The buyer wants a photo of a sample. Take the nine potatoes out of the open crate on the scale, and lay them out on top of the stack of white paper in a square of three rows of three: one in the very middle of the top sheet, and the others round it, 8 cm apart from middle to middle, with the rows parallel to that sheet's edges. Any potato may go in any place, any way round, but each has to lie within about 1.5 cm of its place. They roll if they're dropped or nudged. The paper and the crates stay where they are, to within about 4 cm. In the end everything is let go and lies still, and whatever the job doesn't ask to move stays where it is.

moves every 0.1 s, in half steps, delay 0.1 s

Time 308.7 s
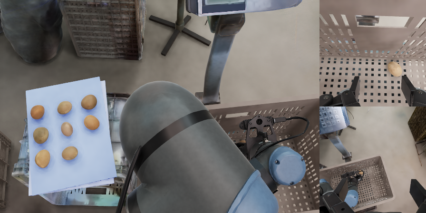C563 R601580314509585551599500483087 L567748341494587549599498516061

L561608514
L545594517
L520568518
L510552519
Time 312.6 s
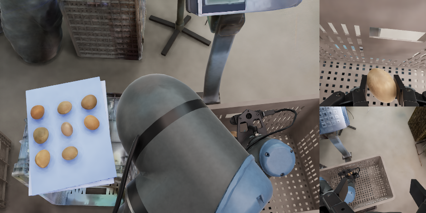C563 R601580314509585551599500483087 L559744346492587549597496522040

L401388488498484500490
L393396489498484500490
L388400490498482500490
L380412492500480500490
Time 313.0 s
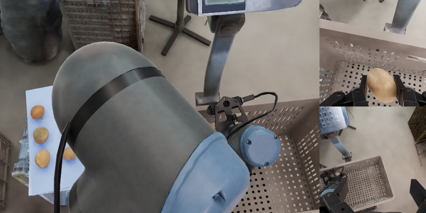C563 R601580314509585551599500483087 L540724343488587547595496532040

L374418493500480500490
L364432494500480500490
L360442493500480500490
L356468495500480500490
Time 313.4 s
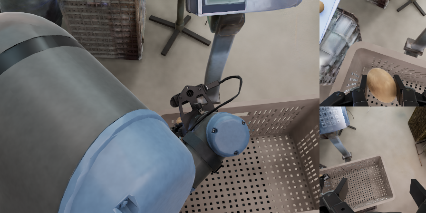C563 R601580314509585551599500483087 L517709342482587545590496544040

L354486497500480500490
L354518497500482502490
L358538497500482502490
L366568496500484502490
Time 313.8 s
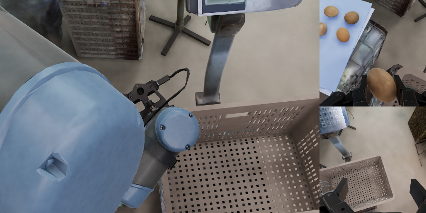C563 R601580314509585551599500483087 L487709341476587543583496555040

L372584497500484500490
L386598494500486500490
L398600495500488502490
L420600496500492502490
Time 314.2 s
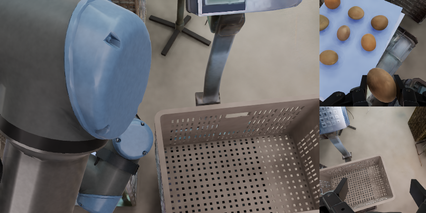C563 R601580314509585551599500483087 L468722341472587541578495562040

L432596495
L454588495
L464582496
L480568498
